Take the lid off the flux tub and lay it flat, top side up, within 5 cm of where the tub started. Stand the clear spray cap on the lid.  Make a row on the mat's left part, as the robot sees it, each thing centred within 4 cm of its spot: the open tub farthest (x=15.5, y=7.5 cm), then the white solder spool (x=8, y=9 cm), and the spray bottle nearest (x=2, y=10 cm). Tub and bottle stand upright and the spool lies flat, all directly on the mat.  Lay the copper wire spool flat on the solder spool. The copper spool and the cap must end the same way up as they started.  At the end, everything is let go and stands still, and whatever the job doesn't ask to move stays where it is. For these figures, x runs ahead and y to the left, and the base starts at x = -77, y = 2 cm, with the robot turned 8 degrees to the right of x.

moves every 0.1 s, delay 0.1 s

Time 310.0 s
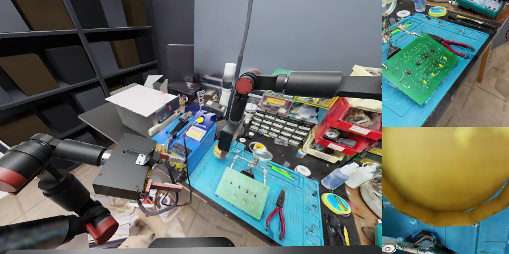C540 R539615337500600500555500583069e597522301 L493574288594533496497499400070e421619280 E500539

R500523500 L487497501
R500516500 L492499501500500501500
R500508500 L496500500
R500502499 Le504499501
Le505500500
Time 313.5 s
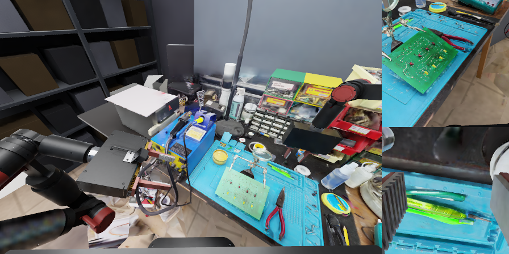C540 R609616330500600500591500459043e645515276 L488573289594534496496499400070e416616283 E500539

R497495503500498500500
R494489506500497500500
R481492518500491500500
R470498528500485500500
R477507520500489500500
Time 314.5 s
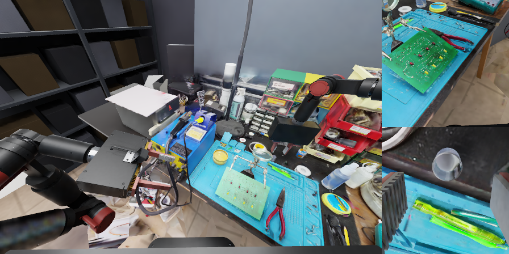C540 R599616339499600500597500476043e636518285 L488573289594534496496499400070e416616283 E500539

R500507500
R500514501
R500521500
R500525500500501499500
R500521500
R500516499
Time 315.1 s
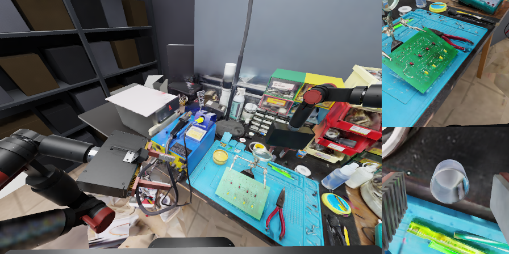C540 R599623340500600500597500475043e636520288 L488573289594534496496499400070e416616283 E500539

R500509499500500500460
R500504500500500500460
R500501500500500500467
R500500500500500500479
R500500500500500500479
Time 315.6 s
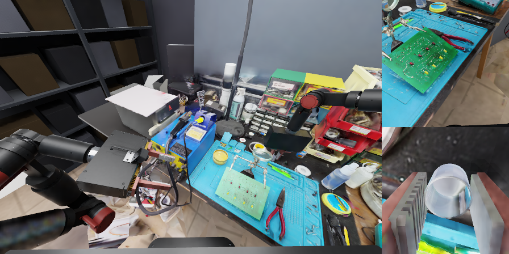C540 R599627340500600500597500475022e636522289 L488573289594534496496499400070e416616283 E500539

R500500500500500500479
R500493500
R500485500
R507474490500506500490
R514468479500512500490
R524470464501521501490
R531474453501528501490
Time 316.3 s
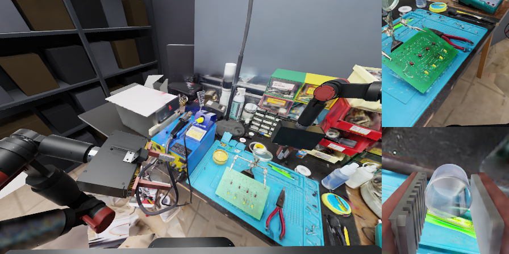C540 R603616333500600501593500462022e641516280 L488573289594534496497499400070e416616283 E500539

R535477450500529500490
R535478449500529500490
R535478449501530500490
R534479449501530500490
R531491454500527501490
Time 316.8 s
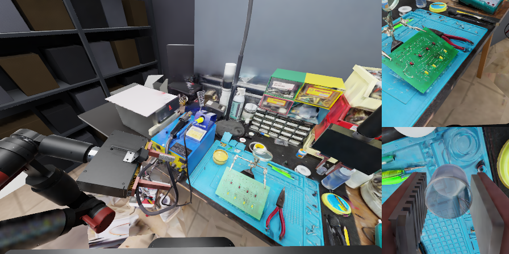C540 R621604306500600501558500419022e656511250 L488573289594534496496499400070e416616283 E500539

R527502459500524501490
R519525471501517500490
R512544482501510500490
R505544491500505500490
R501536497
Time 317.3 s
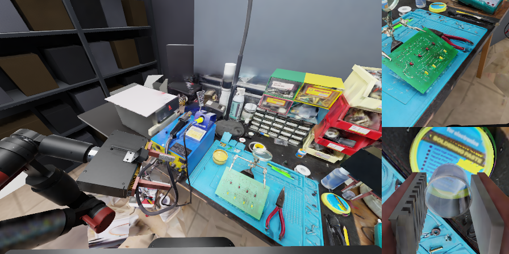C540 R632615290500600501529501404022e666519232 L488573289594534496496499400070e416616283 E500539

R500525499
R500516499
R500507500
R500502500
hold
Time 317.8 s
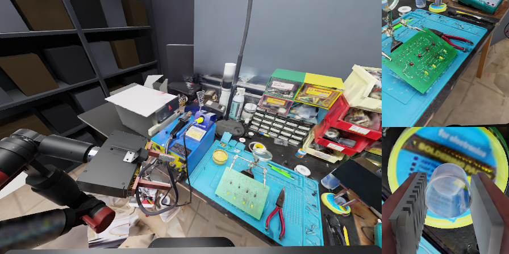C540 R632624290500600501528501404021e667521235 L488573289594534496496499400070e416616283 E500539

hold
R500501500500500500514
R500500500500500500513
R500492500500500501510
R500484500
R496465504501500499500
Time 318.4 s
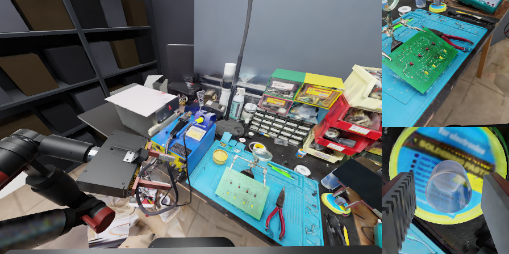C540 R632622290500600501528501404034e666520235 L488573289594534496496499400070e416616283 E500539

R493449507
R481456519501498496534
R471469529502497493534
R474491542503496491524
R481507552503495490512
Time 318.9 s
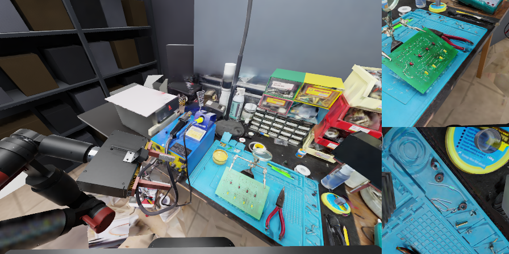C540 R624603300507600504531501405061e657509242 L488573289594534496496499400070e416616283 E500539

R495522552502496491500
R507530549502496492500
R508526531501498494500
R504520515501499497500
R502510505
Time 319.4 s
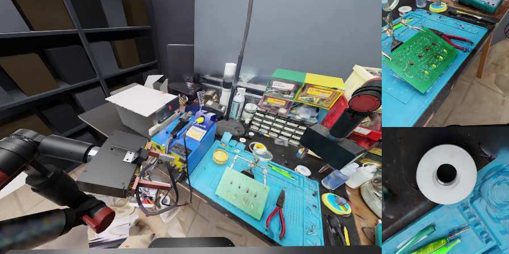C540 R623613322520598508536501407067e644505266 L488573289594534496496499400070e416616283 E500539

R501503501
hold
hold
R500508499
R500515499
R500522499
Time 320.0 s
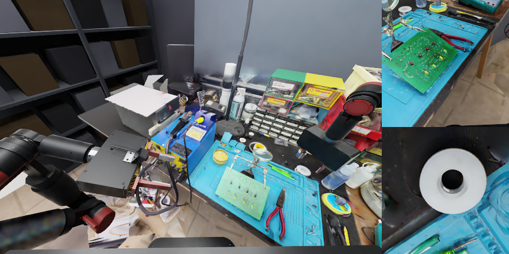C540 R623617323520597509536501407067e643507269 L488573289594534496496499400070e416616283 E500539

R501526499
R501522499
R500516499499500499500
R500509499499500499460
R500503500499500500460
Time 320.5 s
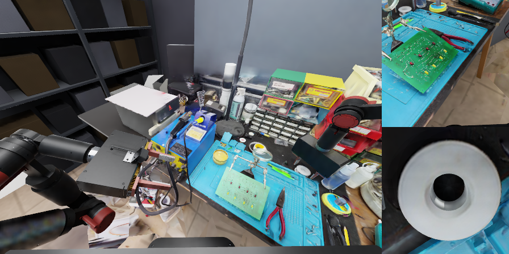C540 R623627322521597508536500407063e642510274 L488573289594534496496499400070e416616283 E500539

R500501500500500500460
R500501500500500500460
R500500500500500500460
R500500500500500500460
hold
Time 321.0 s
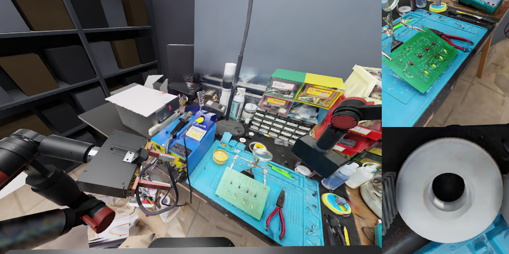C540 R623628323521597508536500407051e642510275 L488573289594534496496499400070e416616283 E500539

R500493500
R500485500
R494478503501496500490
R487474507501493500490
R471472515500484501490
R457473522500475501490
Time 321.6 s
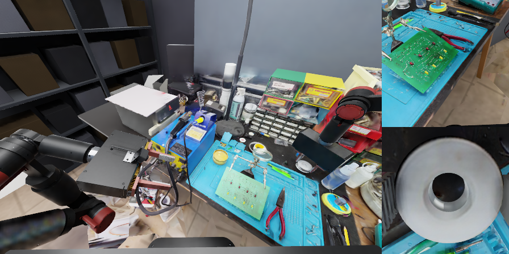C540 R619618324520597510545500410051e641507272 L488573289594534496496499400070e416616283 E500539

R449476526501471500490
R446478526501469500490
R444481524500468500490
R443483522500468500490
R441485516500467500490
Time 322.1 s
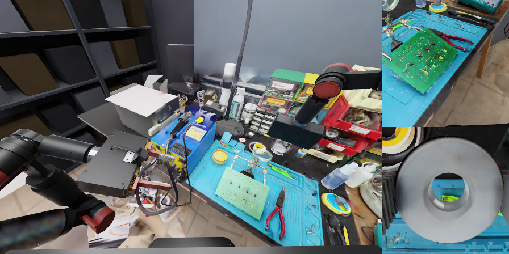C540 R592606338511597520586501449051e630505279 L488573289594534496496499400070e416616283 E500539

R440486511500466500490
R439489502500466500490
R439491495500466500490
R440494487500465500490
R441496481500466500490
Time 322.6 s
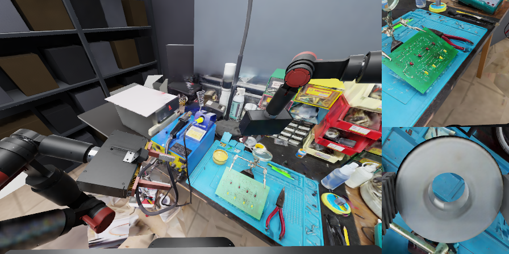C540 R560599340497597523599500511051e618506286 L488573289594534496496499400070e416616283 E500539

R442501474500467500490
R443505471499467500490
R448518471499469500490
R450529473500471500490
R464542480500479500490
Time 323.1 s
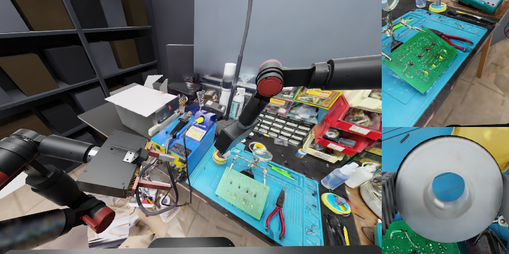C540 R531603326485597517575500566051e606510293 L488573289594534496496499400070e416616283 E500539

R477552486500487500490
R491546493500494500490
R496535497
R499523500
R500516500
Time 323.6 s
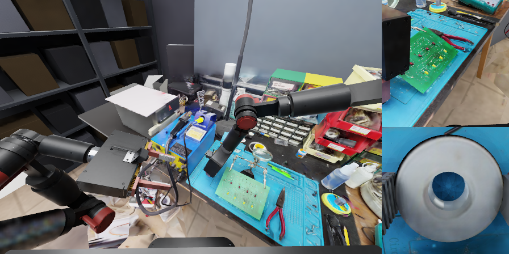C540 R522623321482597514563500578051e598520300 L488573289594534496496499400070e416616283 E500539

R500507500
R500502500
hold
hold
R500500500500500500514
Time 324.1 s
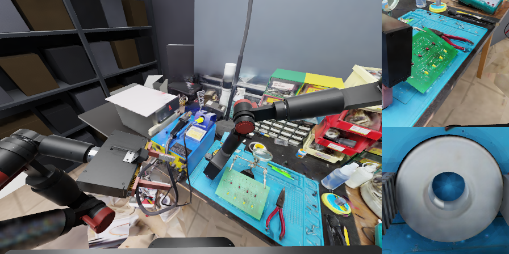C540 R522627321482597514562500578051e597521301 L488573289594534496496499400070e416616283 E500539

R500500500500500500507
R500492500500500500505
R500484500
R503467504500503500500
R507453507500505500500
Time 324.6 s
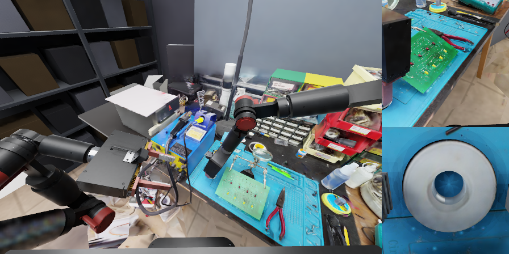C540 R522622321482597514563500578059e598519300 L488573289594534496496499400070e416616283 E500539

R520456521500514500500
R532466532500522500500
R541483541500528500485
R545496546500532500485
R548504547499533499492
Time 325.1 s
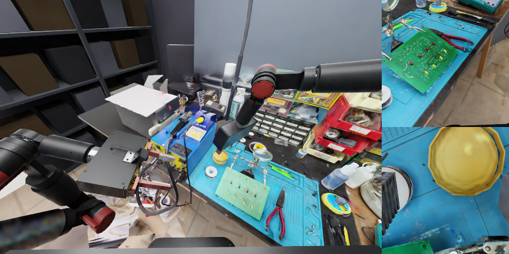C540 R537605337488597520587501550049e606512295 L488573289594534496496499400070e416616283 E500539

R547506546499533500500
R547510545499533500500
R546512545499532500500
R542514541500529500500
R539516538500527500500
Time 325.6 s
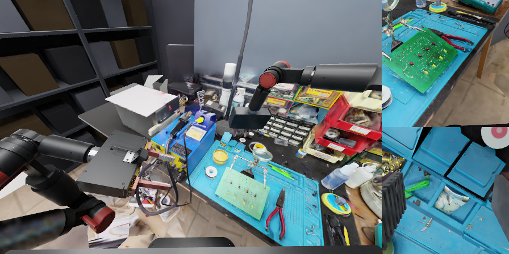C540 R561609361501598522600501491045e608517298 L488573289594534496496499400070e416616283 E500539

R526516525499518500500
R513515512499509500500
R504508504500503500500
R501502501
hold
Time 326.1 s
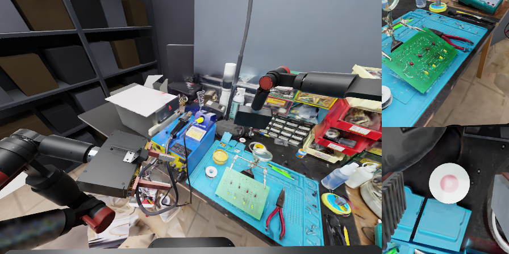C540 R571616370506598520595501468045e607524302 L488573289594534496496499400070e416616283 E500539

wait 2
R500508499
R500515498
R501522498500501499500
R501526498
R500522499
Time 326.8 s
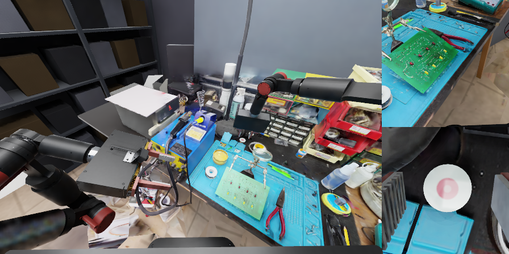C540 R571621370506598520595501467045e607526302 L488573289594534496496499400070e416616283 E500539

R500516500
R500508500499500500460
R500503500500500500460
R500501500500500500465
R500500500500500500470
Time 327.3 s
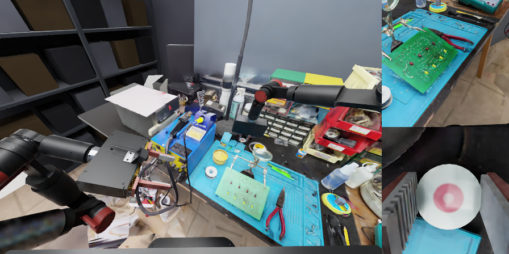C540 R571628370507598520595500467031e607529304 L488573289594534496496499400070e416616283 E500539

R500501500500500500470
R500501500500500500470
hold
R500492500
R500483500
R494467494500496501490
R488455488500492501490
R473459474500484500490
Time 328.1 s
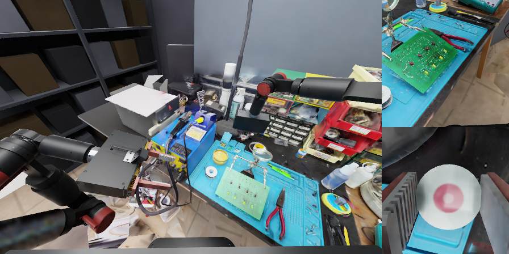C540 R570618368506598520596500471031e607524301 L488573289594534496496499400070e416616283 E500539

R460468462500476500490
R454478456500473500490
R453485454501472500490
R452491453500471501490
R452493453500471501490
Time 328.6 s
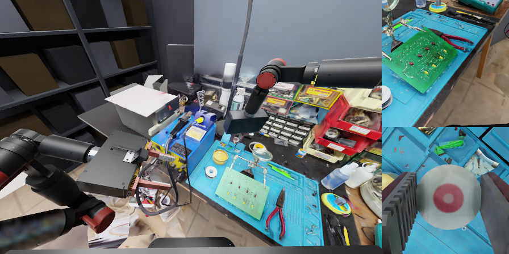C540 R548605347496598520599500517031e606512295 L488573289594534496496499400070e416616283 E500539

R452498452500471500490
R451503452500470500490
R461518462500476500490
R470531471500483500490
R484529483500491500490
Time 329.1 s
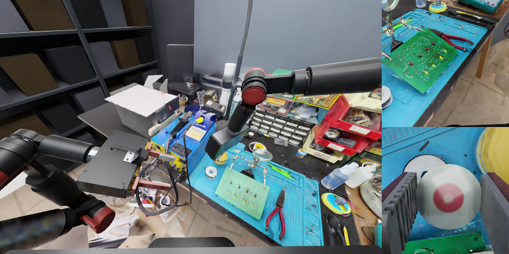C540 R525608324486598516579501561031e599510294 L488573289594534496496499400070e416616283 E500539

R494522494500496500490
R500512499
R500504499
hold
hold
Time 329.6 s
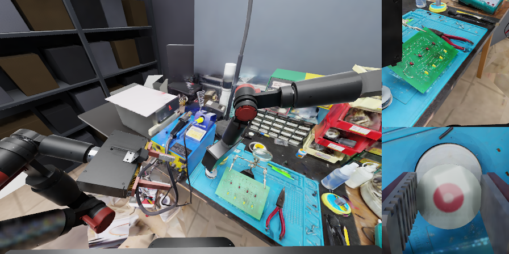C540 R522616321486598515575501566031e595514297 L488573289594534496496499400070e416616283 E500539

R499508501
R498516503500501500490
R499517501
R500514500
R500508500
R500503500
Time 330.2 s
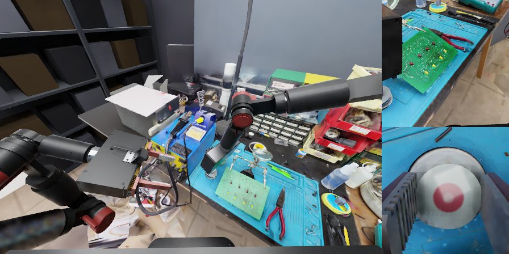C540 R522622322486598515576500566031e594516299 L488573289594534496496499400070e416616283 E500539

hold
hold
R500500500501500500514
R500500500501500500512
R500492500500500500509
R500485500
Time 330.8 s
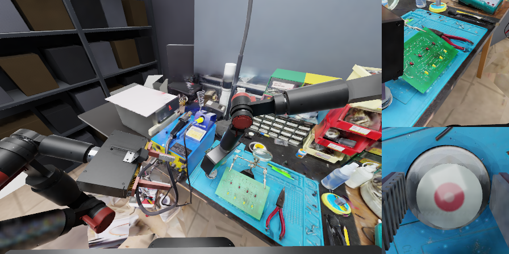C540 R522622322486598516575500566043e594516298 L488573289594534496496499400070e416616283 E500539

R508470504500501500500
R516458508500502499500
R533460518500505499500
R547466525500507500500
R556476529500509500523
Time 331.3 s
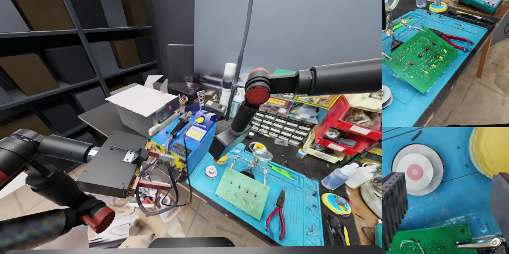C540 R529606325487598516577500564043e601510294 L488573289594534496496499400070e416616283 E500539

R558484530500509500523
R561488525500509500514
R563488520500510500500
R565488511500510499500
R566488504500510499500
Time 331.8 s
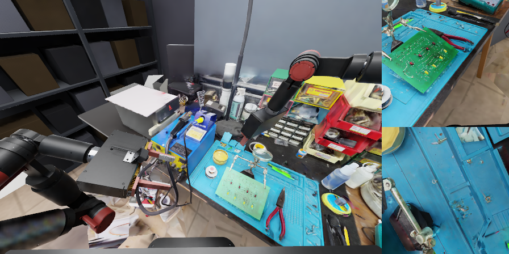C540 R563597339491598517587500549065e626510286 L488573289594534496496499400070e416616283 E500539

R566489493500510500500
R565489485500510500500
R562489478499510500500
R560489473499509500500
R559489470500509500500
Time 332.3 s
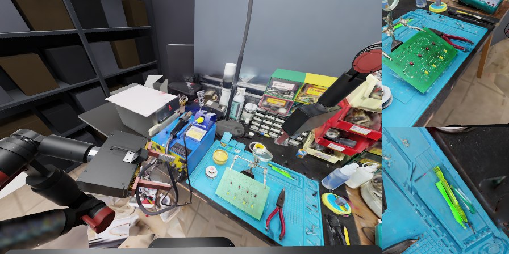C540 R594591334494598517594500534065e645510270 L488573289594534496496499400070e416616283 E500539

R558489468500509500500
R558490468500509500500
R558490468500509500500
R553493471500508500500
R548496473500507500500
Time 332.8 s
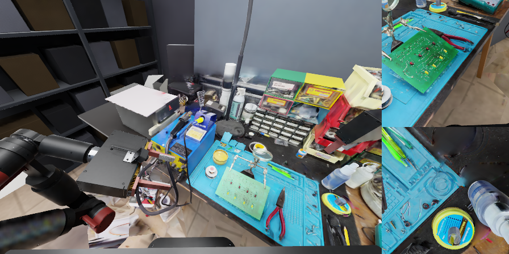C540 R626586317497599516598500519065e662517245 L488573289594534496496499400070e416616283 E500539

R533500482500505500500
R519504490501503500500
R508503496
R502501499
hold
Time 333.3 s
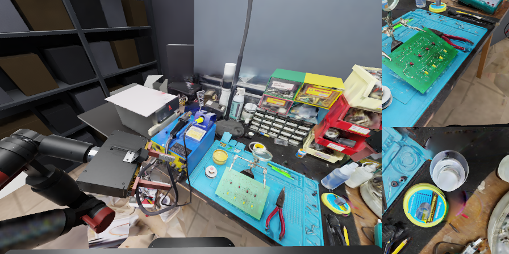C540 R641586309498599516599501511065e668526234 L488573289594534496496499400070e416616283 E500539

hold
R501509500
R502518500
R502533500499501500500
R501544500
R500542499
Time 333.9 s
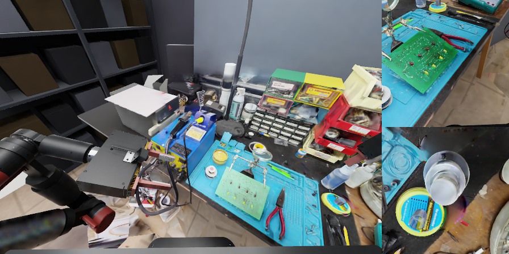C540 R641596309498599516599500511065e669529233 L488573289594534496496499400070e416616283 E500539

R500537499
R500527500
R500518500
R500509500500500500460
R500504500500500500460
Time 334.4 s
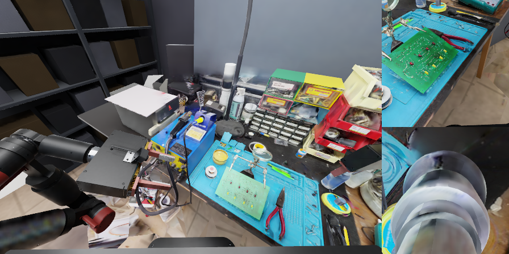C540 R641610309498599515599500511060e671533234 L488573289594534496496499400070e416616283 E500539

R500501500500500500460
R500500500500500500460
R500500500500500500460
R500501500500500500460
R500493500500500500460
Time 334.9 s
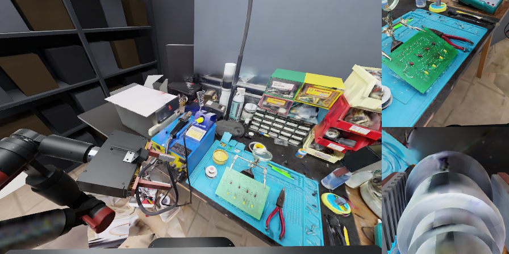C540 R641611309498599515599500511041e671533234 L488573289594534496496499400070e416616283 E500539

R500485500
R495469499
R490455498501498501490
R472456495501495501490
R456462492500493500490
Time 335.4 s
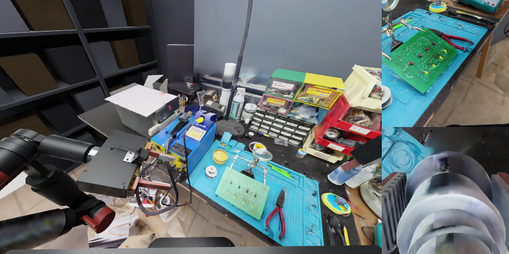C540 R638597308497599516599501513041e669529234 L488573289594534496496499400070e416616283 E500539

R444476488500491499490
R438487487500490499490
R436495486500489500490
R436499486500489500490
R436500486500490500490
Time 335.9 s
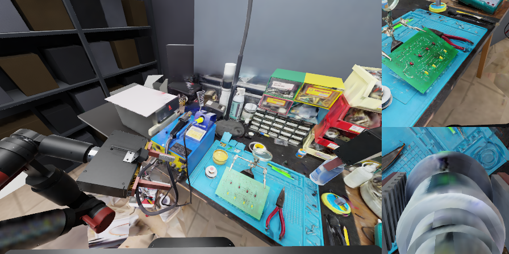C540 R607587301495599515596501529041e661515242 L488573289594534496496499400070e416616283 E500539

R435500485500490500490
R435501486500489499490
R435501488500489499490
R435501492500489500490
R434501495500489500490
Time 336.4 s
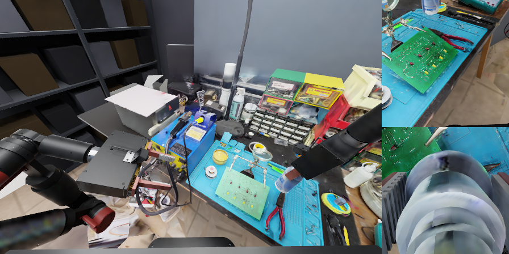C540 R572587295492599515589500546041e641499258 L488573289594534496496499400070e416616283 E500539

R434501501499489500490
R434502506499489499490
R435502514500489499490
R437502520500489500490
R441510524500490500490
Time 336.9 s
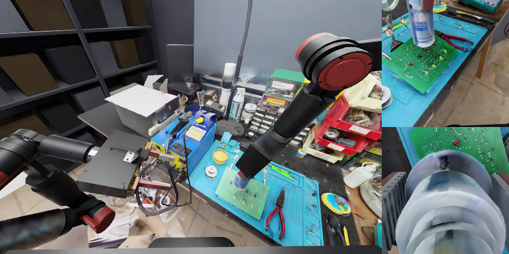C540 R538587299489599513578500563041e612495276 L488573289594534496496499400070e416616283 E500539

R444518524500491500490
R459533518500493500490
R473546512500495500490
R488542505
R496533500
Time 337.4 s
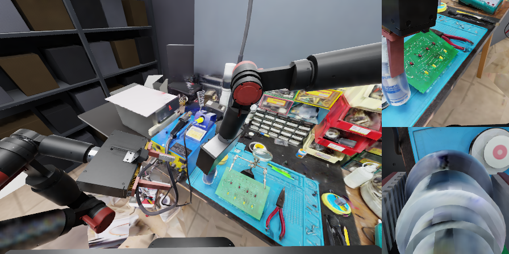C540 R516602309488599511569500572041e591504289 L488573289594534496497499400070e416616283 E500539

R499523500
R500516500
R500508500
R500502500
hold
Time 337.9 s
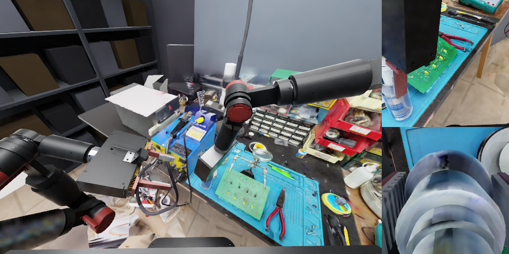C540 R515610309488599511569500572041e588507292 L488573289594534496496499400070e416616283 E500539

hold
R500500500500500500517
R500500500500500500517
R500494500500500500514
R500488500
R500473500
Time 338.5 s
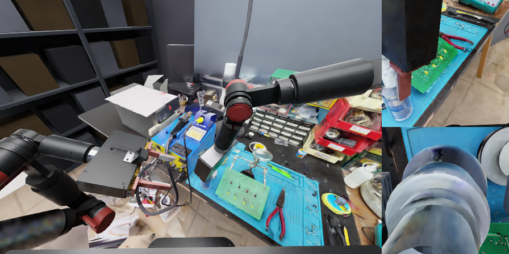C540 R515609309488599511569500572057e588507292 L488573289594534496496499400070e416616283 E500539

R500460500
R500461500
R501467499500501500500
R513473491498505498500
R525478484496509497500
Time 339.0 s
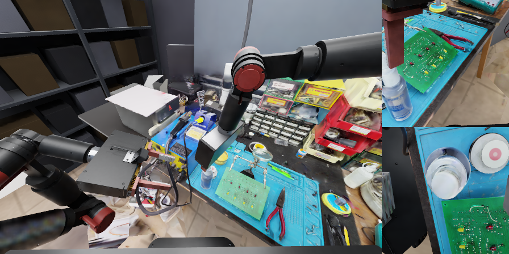C540 R517591308489599511570500571057e592501286 L488573289594534496496499400070e416616283 E500539

R537480477495514496513
R545480472494518495513
R542483473494516495506
R536487477495513496500
R524497485497509498500
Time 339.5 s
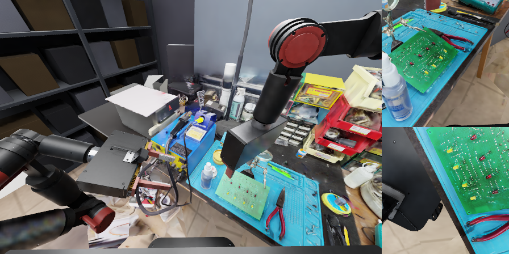C540 R536581295498600503587500550070e603494278 L488573289594534496496499400070e416616283 E500539

R512505493498505500500
R505505497
R501501499
hold
hold
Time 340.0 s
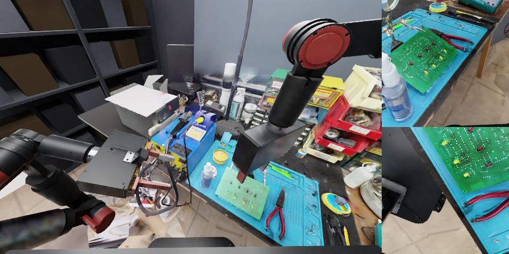C540 R541582292500600500590500544070e607493275 L488573289594534496496499400070e416616283 E500539

hold
hold
hold
hold
hold
